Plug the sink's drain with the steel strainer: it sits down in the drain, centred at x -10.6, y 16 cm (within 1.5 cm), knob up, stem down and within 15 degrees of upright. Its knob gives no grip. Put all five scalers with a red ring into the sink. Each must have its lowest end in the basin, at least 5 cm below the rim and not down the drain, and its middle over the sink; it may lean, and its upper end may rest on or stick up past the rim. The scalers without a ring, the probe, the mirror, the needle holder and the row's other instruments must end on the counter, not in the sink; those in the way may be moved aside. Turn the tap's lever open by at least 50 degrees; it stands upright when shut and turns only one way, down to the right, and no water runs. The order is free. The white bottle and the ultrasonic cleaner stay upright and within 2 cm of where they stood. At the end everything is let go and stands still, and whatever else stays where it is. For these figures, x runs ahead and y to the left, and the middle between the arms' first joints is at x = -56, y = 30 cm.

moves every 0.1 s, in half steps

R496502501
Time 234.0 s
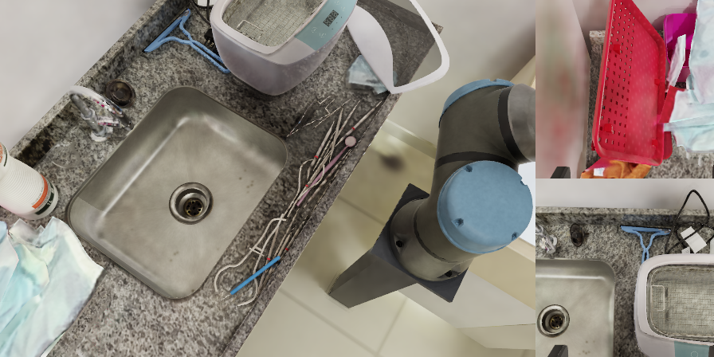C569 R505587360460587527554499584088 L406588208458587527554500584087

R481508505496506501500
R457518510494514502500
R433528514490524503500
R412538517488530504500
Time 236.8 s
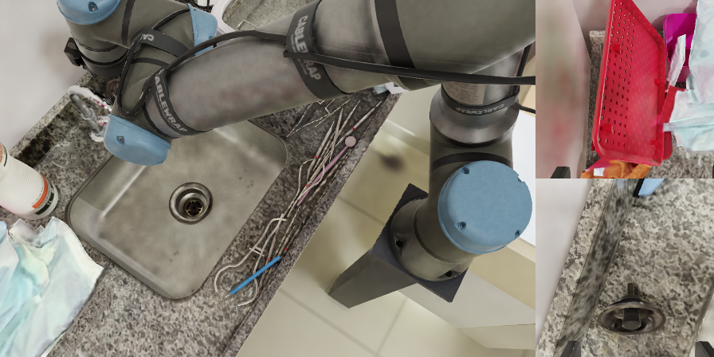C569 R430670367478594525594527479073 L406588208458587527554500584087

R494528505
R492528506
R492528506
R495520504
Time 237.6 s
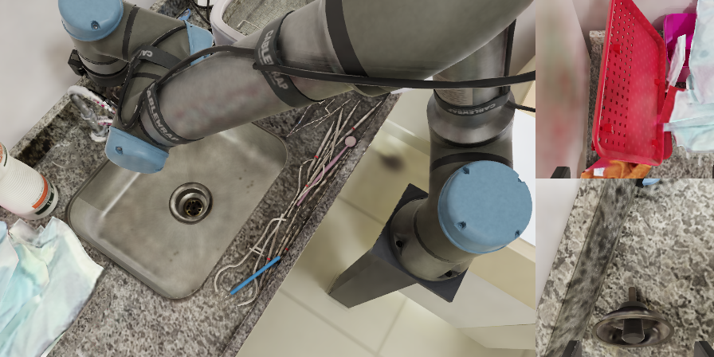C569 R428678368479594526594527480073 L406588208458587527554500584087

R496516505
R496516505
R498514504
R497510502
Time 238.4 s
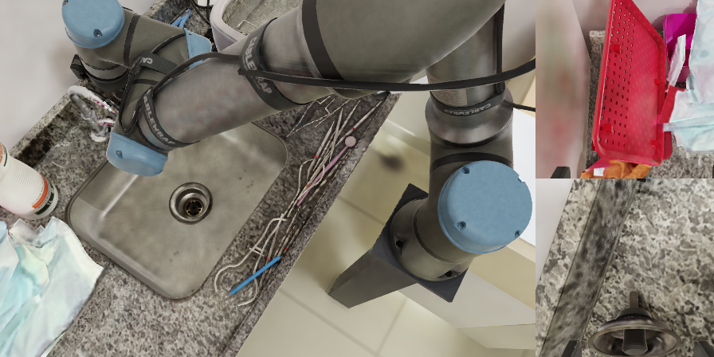C569 R427682369479594526594527480073 L406588208458587527554500584087

R497508502
R498506504
R498506504
R498506504
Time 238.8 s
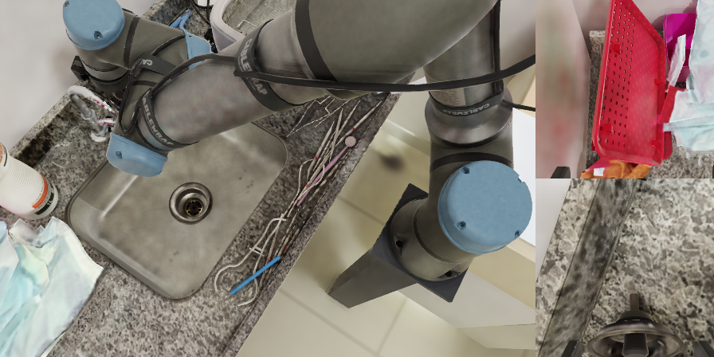C569 R426684370479594526594527480073 L406588208458587527554500584087

R500506503
R500506503
R500504503
R500506503
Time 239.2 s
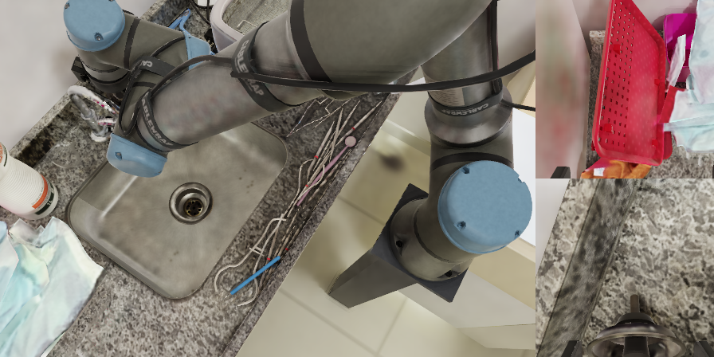C569 R426684370479594526594527480073 L406588208458587527554500584087

R500506503
R500506503
R500506503
R500506503
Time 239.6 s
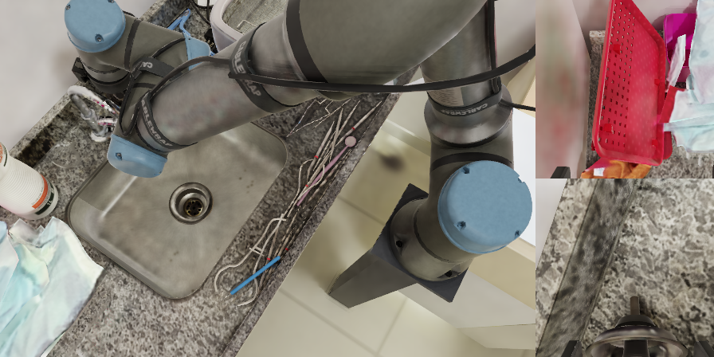C569 R426685370479594526594527480073 L406588208458587527554500584087

R500506503
R500504503
hold
hold
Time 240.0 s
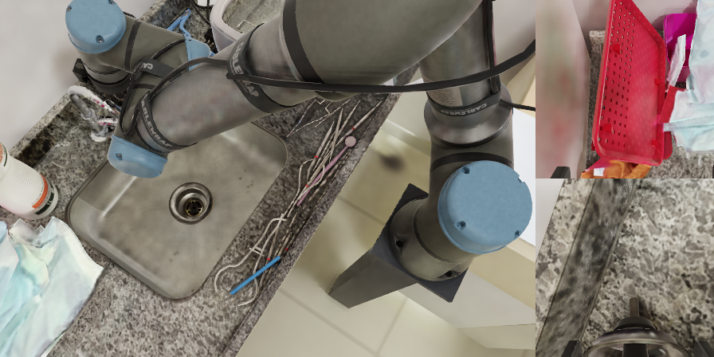C569 R426686370479594526594527480073 L406588208458587527554500584087

hold
hold
R498500501501500502471
R498500501500500500471
R500502500500500500471
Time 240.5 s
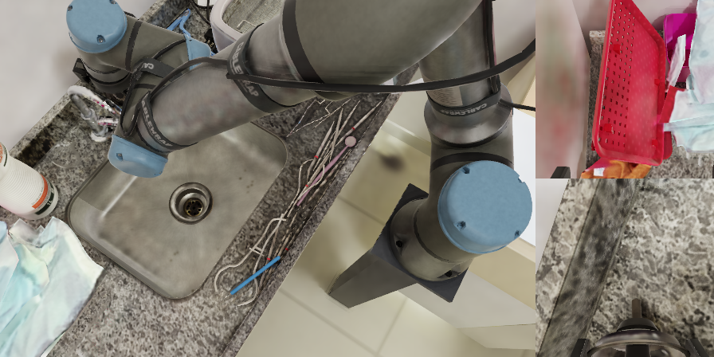C569 R425686371478594526594528480063 L406588208458587527554500584087

R502502499499500498481
R502502499500500500481
R502502499500500500481
hold
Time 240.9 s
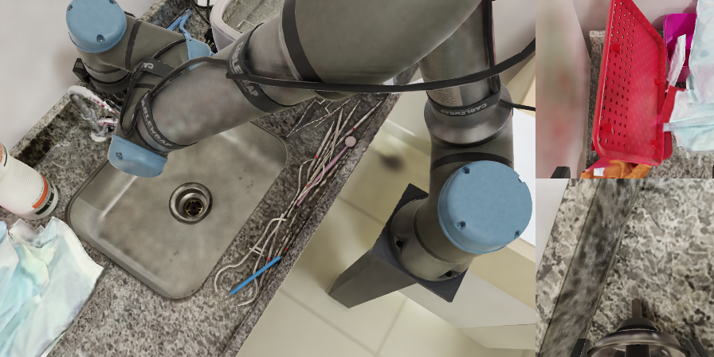C569 R425686371478594526594528480063 L406588208458587527554500584087

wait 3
R506494498
R510486497
R515476496
R512468496
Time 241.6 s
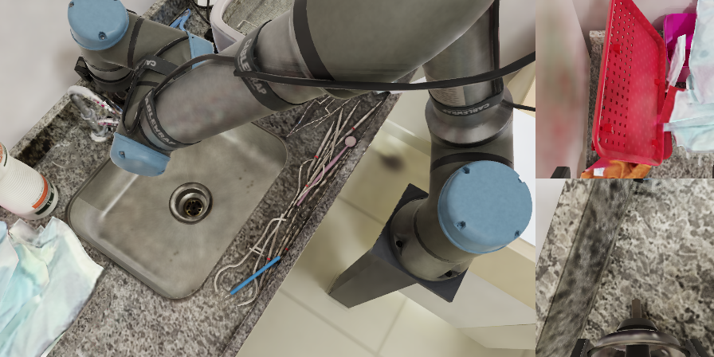C569 R427684370478594526594527479063 L406588208458587527554500584087

R509476495
R509476495
R509474495
R508476497
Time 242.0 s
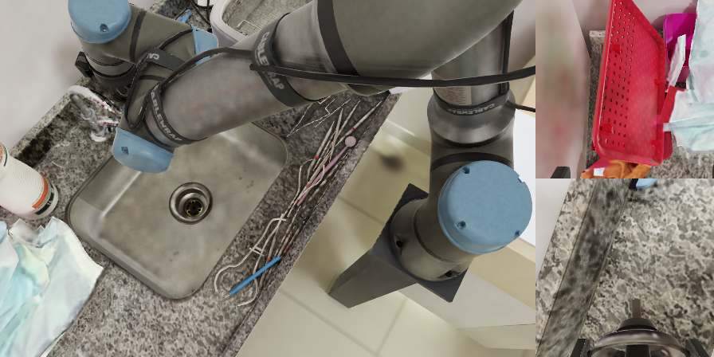C569 R429680370478594526594527479063 L406588208458587527554500584087

R503488498
hold
R499496498
R497496500
R497496500
R497496500
R499496498
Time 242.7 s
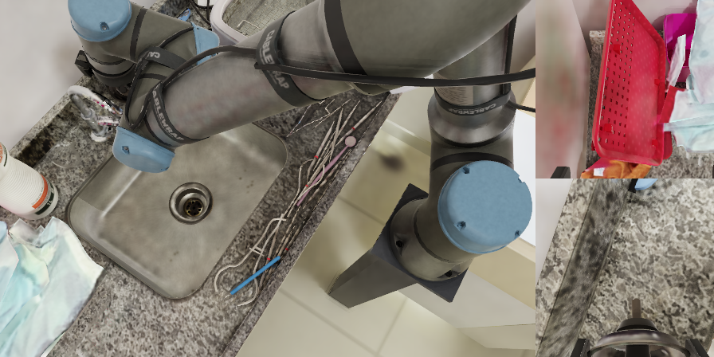C569 R430679370478594526594527480063 L406588208458587527554500584087

hold
hold
hold
hold
R521502484496498498490
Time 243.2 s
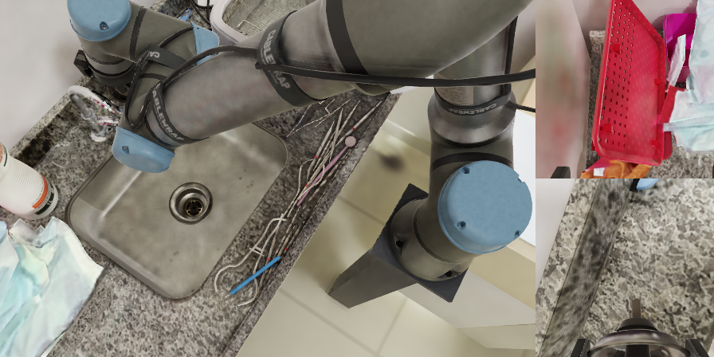C569 R430679369478594526594528480063 L406588208458587527554500584087

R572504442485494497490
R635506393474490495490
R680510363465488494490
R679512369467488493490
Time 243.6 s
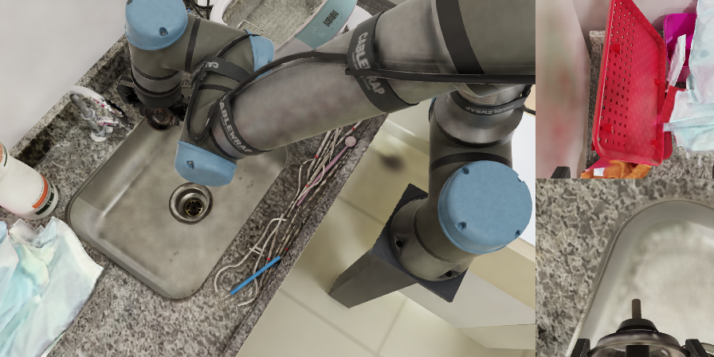C569 R454680351480598509596521481063 L406588208458587527554500584087

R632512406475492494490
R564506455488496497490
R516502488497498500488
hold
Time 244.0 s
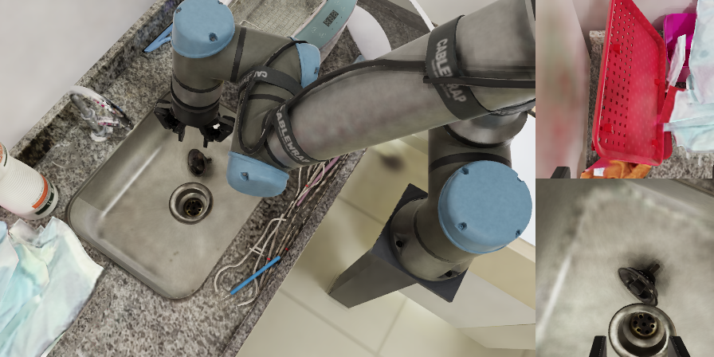C569 R466681342482598501597518482043 L406588208458587527554500584087

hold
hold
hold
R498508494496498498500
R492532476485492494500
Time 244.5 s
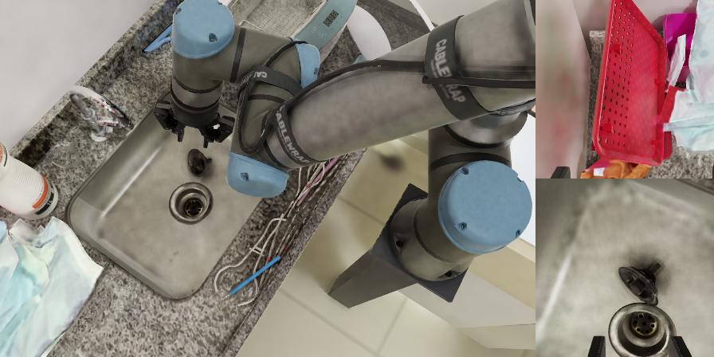C569 R466682341482598499597517483044 L406588208458587527554500584087

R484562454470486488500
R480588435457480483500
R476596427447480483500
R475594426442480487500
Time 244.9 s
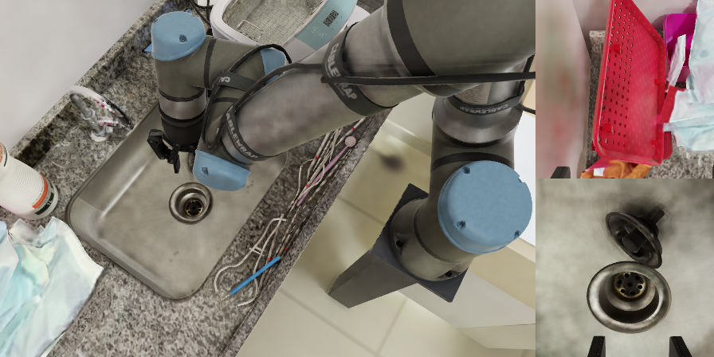C569 R462697330493595471600505492044 L406588208458587527554500584087

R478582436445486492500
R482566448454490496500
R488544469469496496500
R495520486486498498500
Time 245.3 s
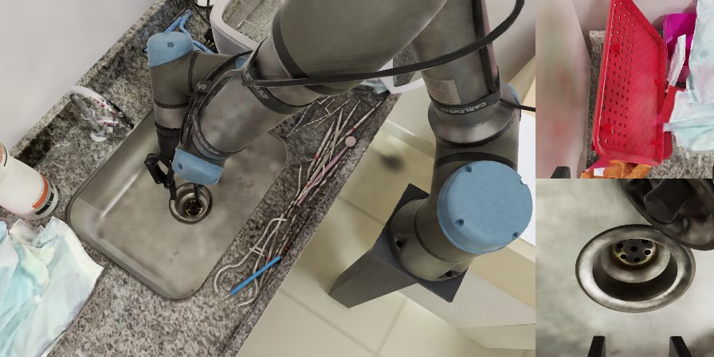C569 R459707321498585447600500497044 L406588208458587527554500584087

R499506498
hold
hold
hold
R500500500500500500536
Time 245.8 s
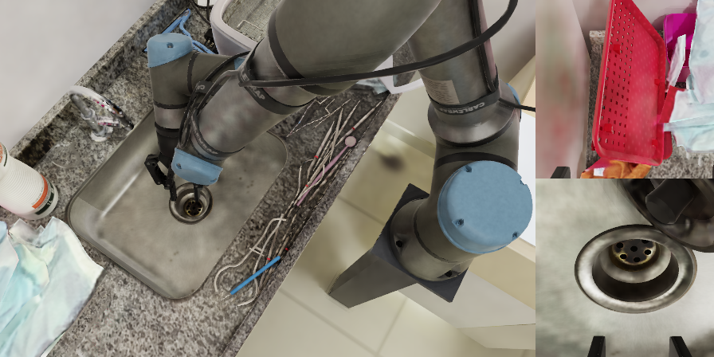C569 R459708321499584446600500498044 L406588208458587527554500584087

R500500500500500500536
R500500500500500500536
R500500500500500500522
R500500500500500500510
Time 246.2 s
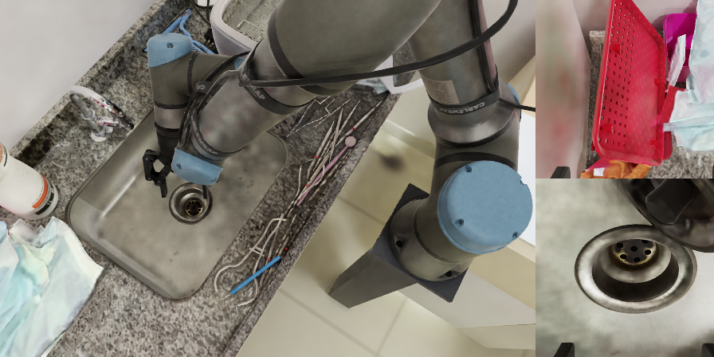C569 R459708321499584446600500498080 L406588208458587527554500584087

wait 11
R503500500502502499500
R507500499505506494500
R513500497513510487500
R519500495519516483500
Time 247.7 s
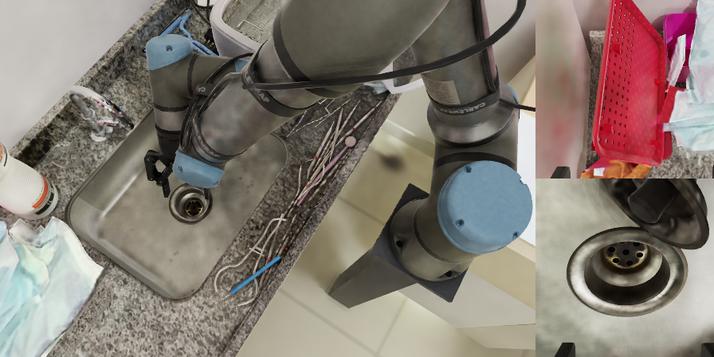C569 R461708321501587450600495493080 L406588208458587527554500584087

R526498498525520480500
R530496500530526480500
R530492502534530479500
R531490507538534481500
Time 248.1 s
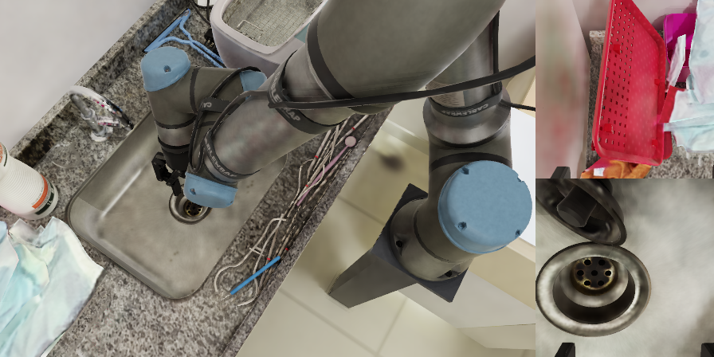C569 R466707321506594468596485475080 L406588208458587527554500584087

R529486511538536483500
R528484514537536489500
R522482516536536495500
R519480515534534499500
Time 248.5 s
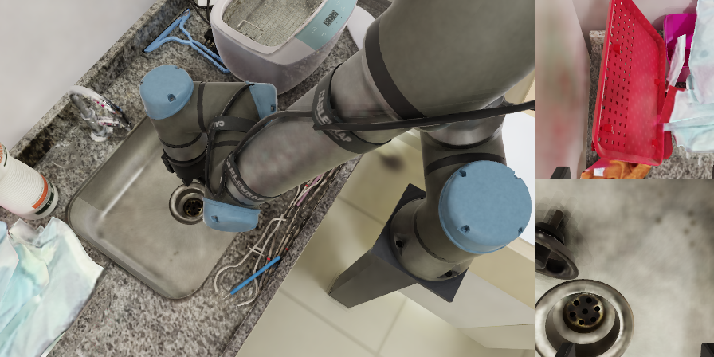C569 R471705324507599489586488450080 L406588208458587527554500584087

R514480515531532501500
R513482513525528503500
R509486511520520503500
R505490506511512501500
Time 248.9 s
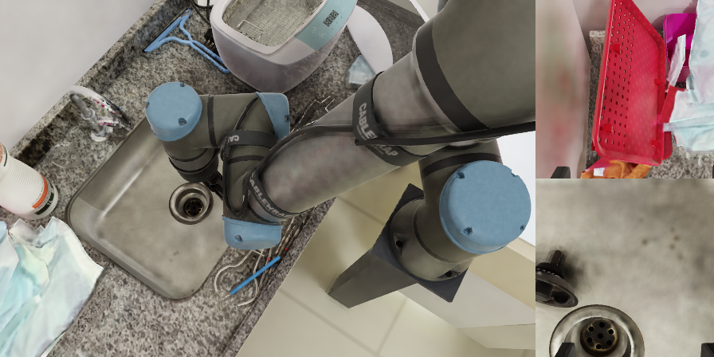C569 R473702326505600503577498436080 L406588208458587527554500584087

R501494502506506501500
hold
hold
hold
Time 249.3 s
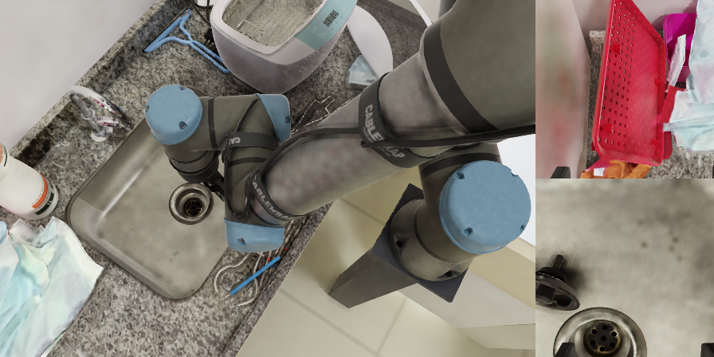C569 R473701327505600505576499434080 L406588208458587527554500584087

hold
R497502502502502499500
R492506509505510494500
R482510519513520487500
R475514527522532483500
R469514532529538482500
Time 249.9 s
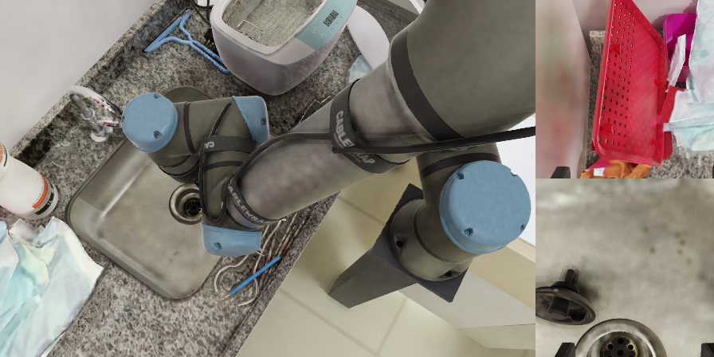C569 R470702329512599511568500427080 L406588208458587527554500584087

R466512534534542481500
R461510535537540482500
R461506535539538485500
R462502532539534488500
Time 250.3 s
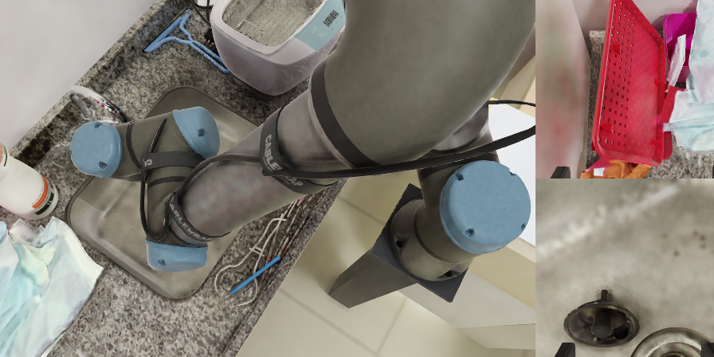C569 R463704336529591530546514412080 L406588208458587527554500584087

R468498527537528492500
R473498521528520494500
R484500512518512497500
R491500505509506498500
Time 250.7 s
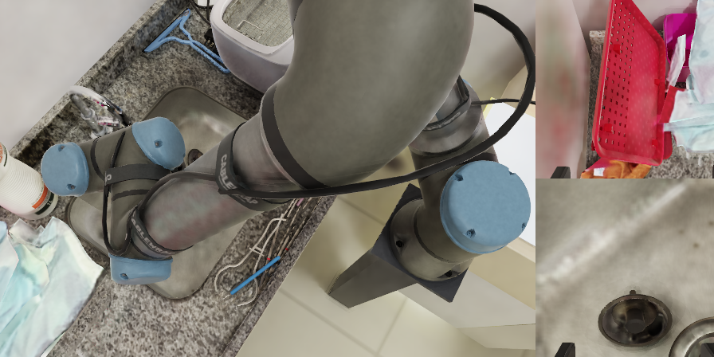C569 R458703340537584540536527411080 L406588208458587527554500584087

hold
hold
hold
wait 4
R510528513
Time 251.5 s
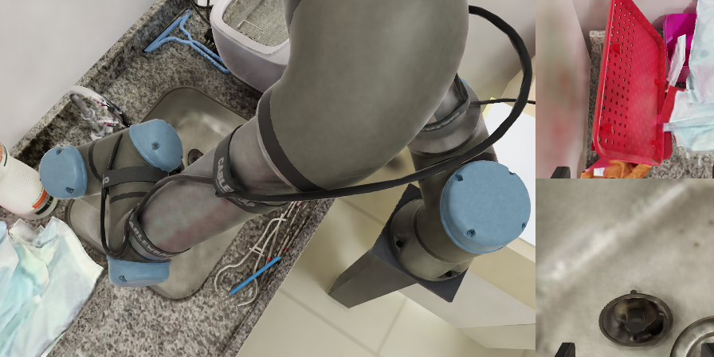C569 R458704340537584541535528411080 L406588208458587527554500584087

R531574534500496500500
R543592543
R530558530
R510516510
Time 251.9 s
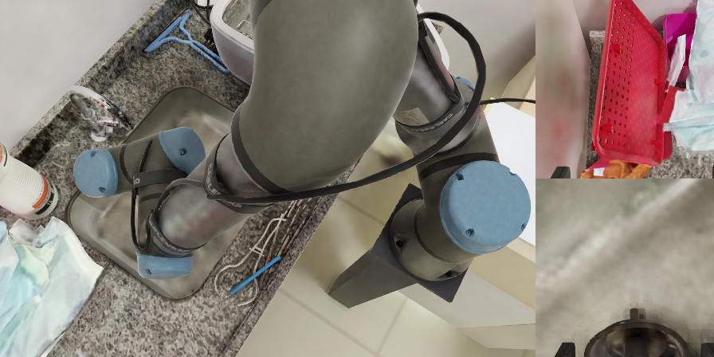C569 R463716345536584541537528411080 L406588208458587527554500584087

hold
hold
hold
R500500500500500500460
R500500500500500500460
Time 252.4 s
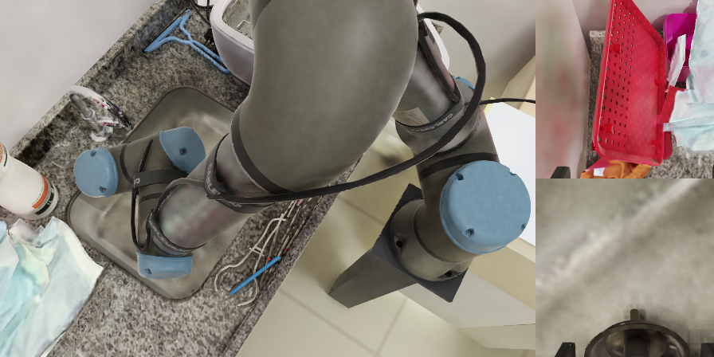C569 R463716345536584541537528411072 L406588208458587527554500584087

R500500500500500500460
R500500500500500500471
R500500500498500501472
R500500500498500501472
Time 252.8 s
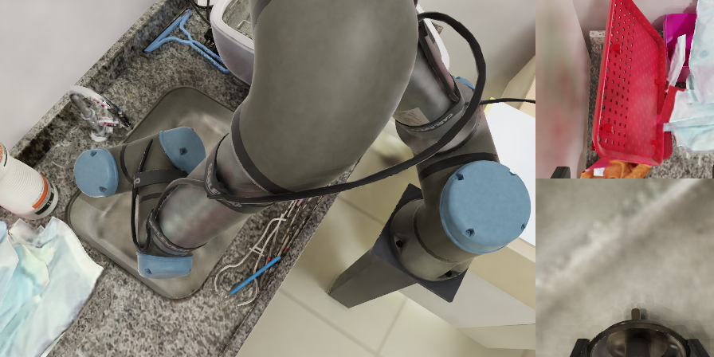C569 R463716345536584541537528411064 L406588208458587527554500584087

hold
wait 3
R505492496
R507484492
R510474490
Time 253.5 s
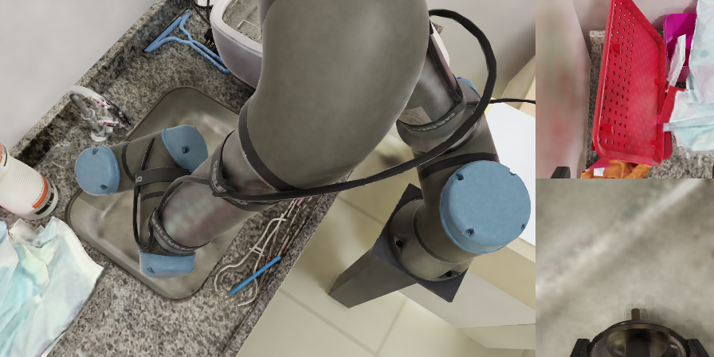C569 R464715345536584541537528411064 L406588208458587527554500584087

R510472487
R508480491
R508480491
R510478490
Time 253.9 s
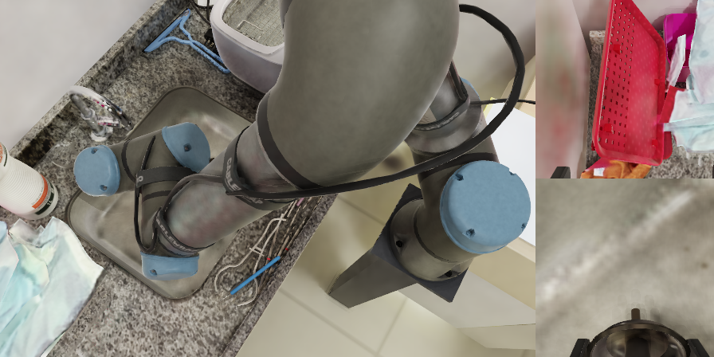C569 R466710343536584541537528411064 L406588208458587527554500584087

R508480491
R504490495
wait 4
R499500496498498501490
R497500490491496507490
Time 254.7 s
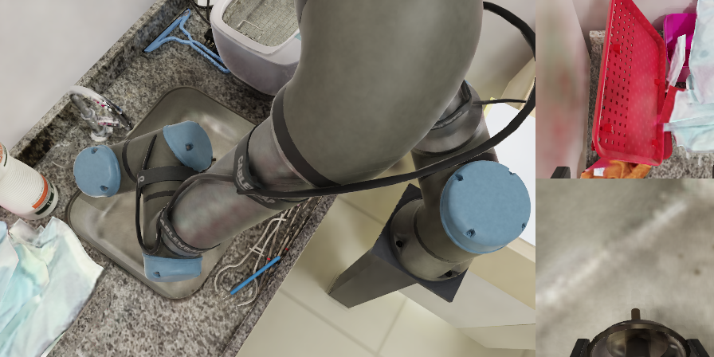C569 R467708342535585540537527411064 L406588208458587527554500584087

R495500481478492517490
R492496473468488524490
R490488467463484531490
R486480465464480533490
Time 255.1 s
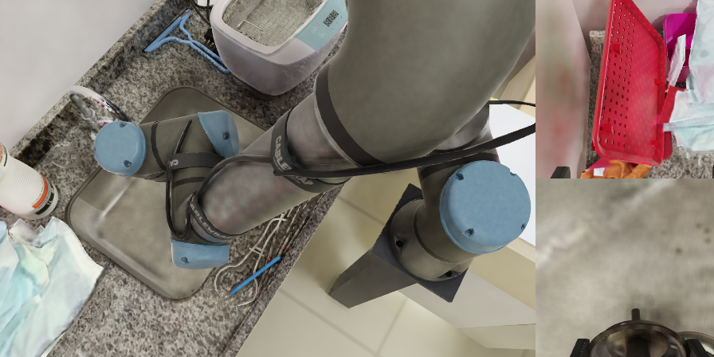C569 R465707337518595525541516410064 L406588208458587527554500584087

R487474467470480533490
R490474475476482528490
R495480484485488519490
R496490495493494508490
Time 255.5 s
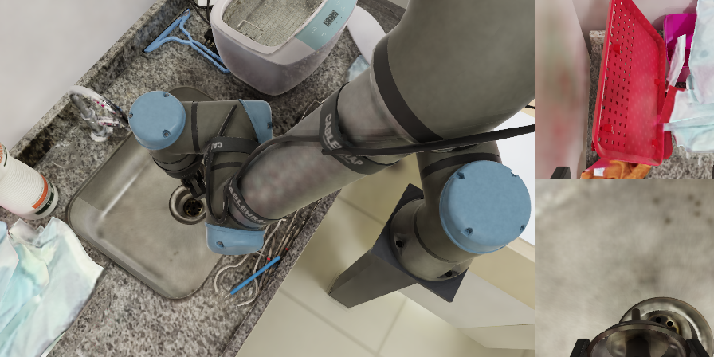C569 R463703332501599512548511413064 L406588208458587527554500584087

hold
hold
hold
hold
R498506497497498502490
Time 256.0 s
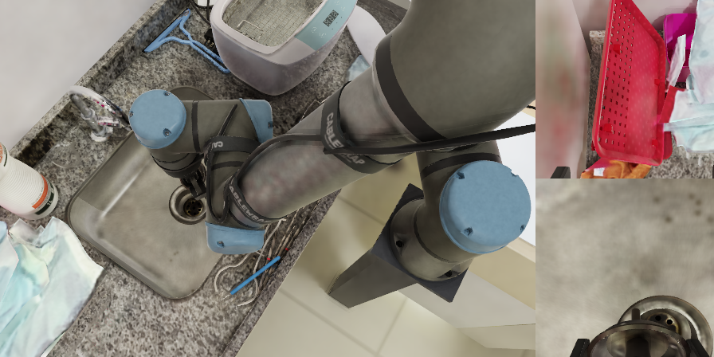C569 R463703332500599512548511413064 L406588208458587527554500584087

R494518489489496509490
R488530479477490516490
R484536472467486523490
R481532469464482528490
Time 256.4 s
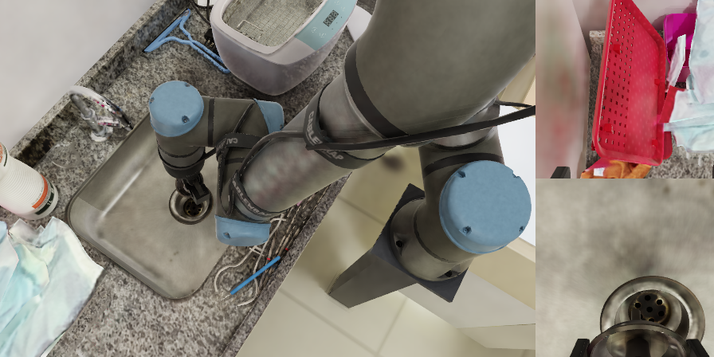C569 R460707328489599497553503415064 L406588208458587527554500584087

R484524469464482533490
R488512471470482533490
R494504476476484528490
R499498486485488519490
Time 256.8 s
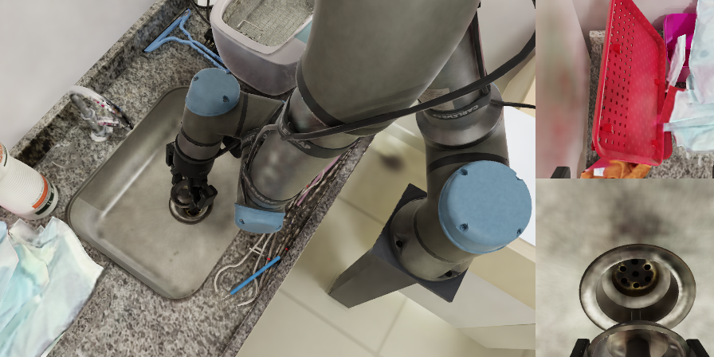C569 R458709323471593477562500421064 L406588208458587527554500584087

R501500494493494508490
hold
hold
hold
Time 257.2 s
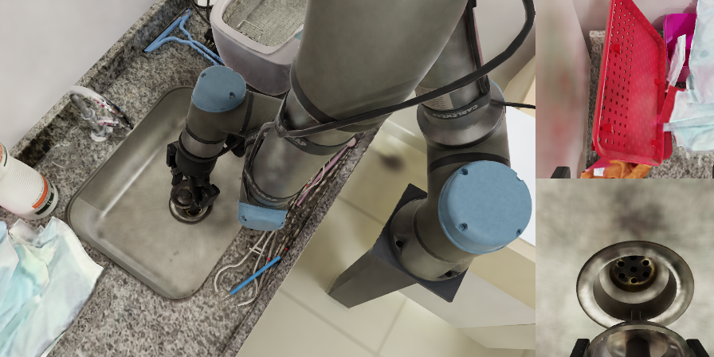C569 R458709323470592475563500422064 L406588208458587527554500584087

hold
R500512500
R500524500
R500532500
R500532500
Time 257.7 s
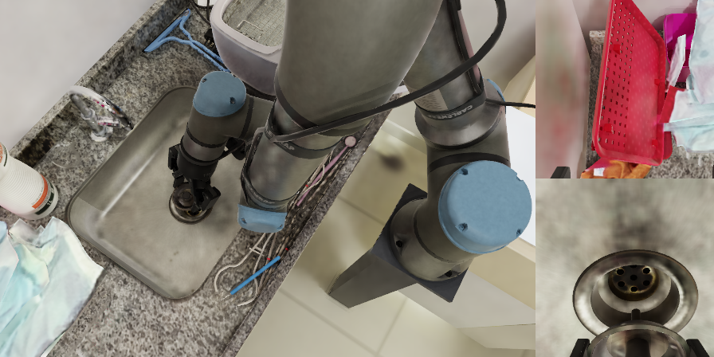C569 R458713323470592475563500422064 L406588208458587527554500584087

R500530500
R500520500
R500514500
R498512501
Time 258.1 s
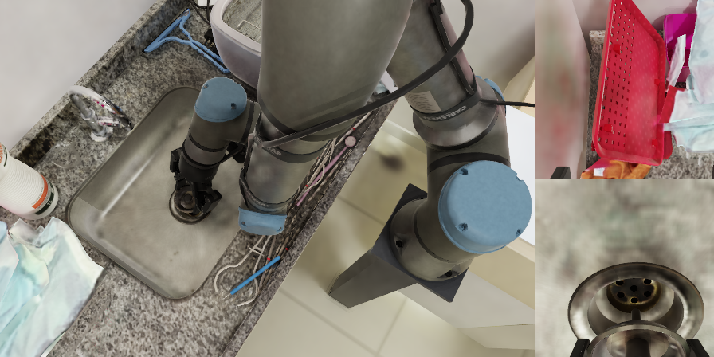C569 R458717323470592475563500422064 L406588208458587527554500584087

R498514501
R500512500
R500508500
R500508500
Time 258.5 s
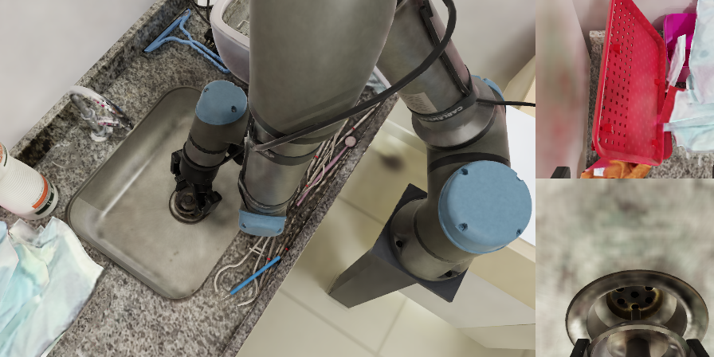C569 R458719323470592475563500422064 L406588208458587527554500584087

R500504500
hold
R500500500501500502514
R500500500501500502510
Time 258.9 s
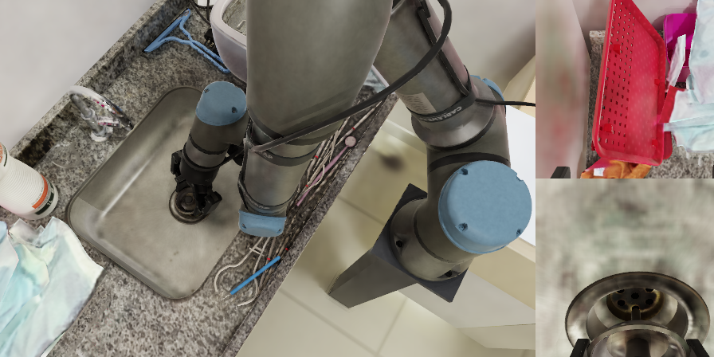C569 R458720323470592476563500422066 L406588208458587527554500584087

R500500500500500500510
R500500500500500500506
hold
hold
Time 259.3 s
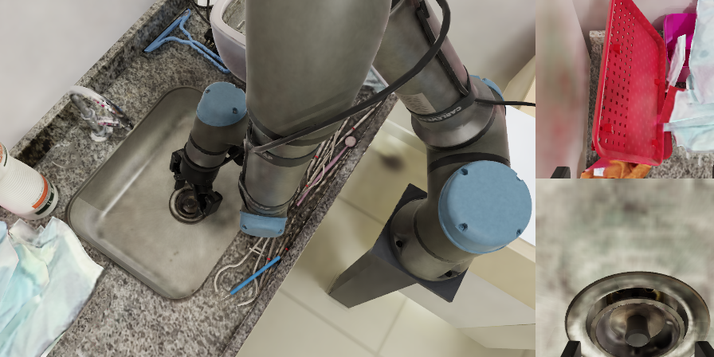C569 R458720323469592476563500422074 L406588208458587527554500584087

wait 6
R500492500
R500484500
R500474500
R500470500
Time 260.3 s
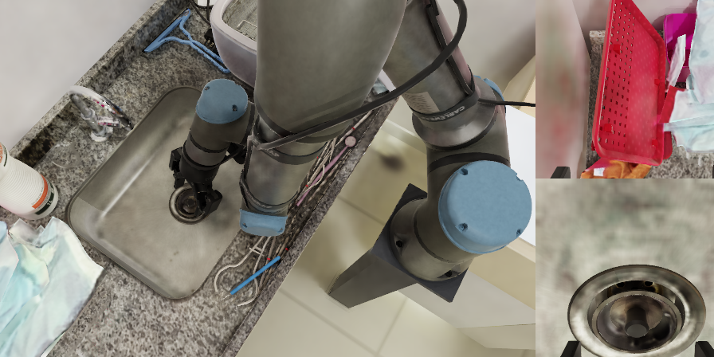C569 R458717323470592476563500422074 L406588208458587527554500584087

R500468500500500500460
R500470500500500500460
R500480500500500500460
R498492501500500500460
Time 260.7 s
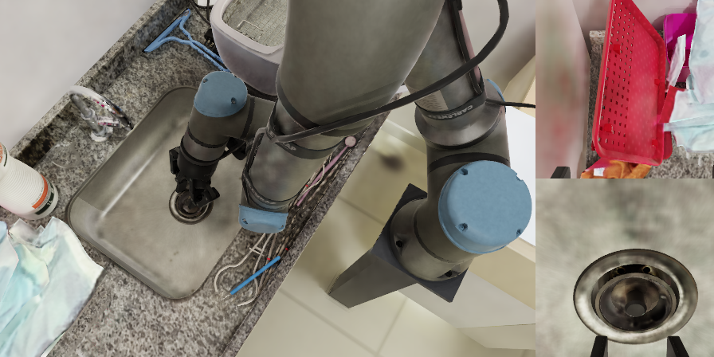C569 R458712323470592476563500422037 L406588208458587527554500584087

R500498500500500500465
R497500500500500500473
R500500500500500500485
hold
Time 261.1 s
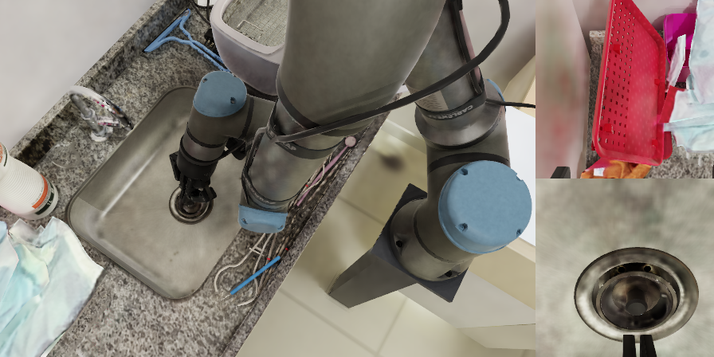C569 R458712323470592476563500422006 L406588208458587527554500584087

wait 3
R494494505498498501500
R479480516496494501500
R459458535492490503500
R442432552491486505500
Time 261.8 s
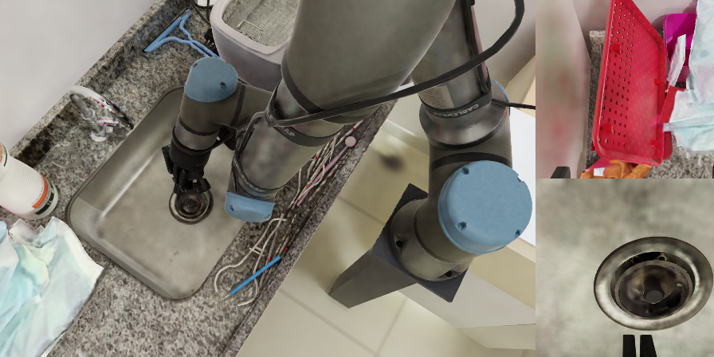C569 R454708327470591472566498425006 L406588208458587527554500584087

R437410566491484507500
R441392574489482509500
R451390574490484510500
R463400564490488510500
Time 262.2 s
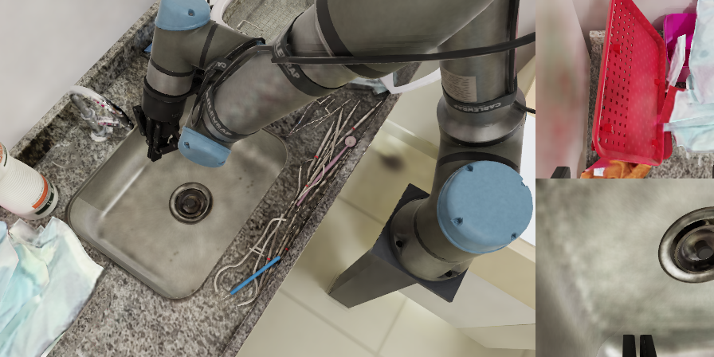C569 R444690339469588463574497432006 L406588208458587527554500584087

R480430543493492508500
R493466521
R499490506
hold
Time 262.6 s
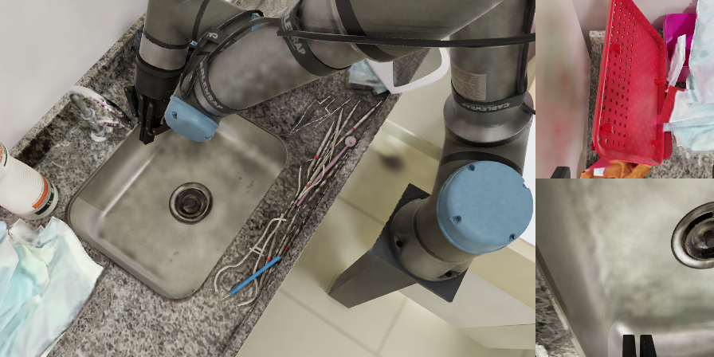C569 R442684343468586460575497434006 L406588208458587527554500584087

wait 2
R494492499498496501500
R482478499492484503500
R468456497485470509500
R457438500477460516500
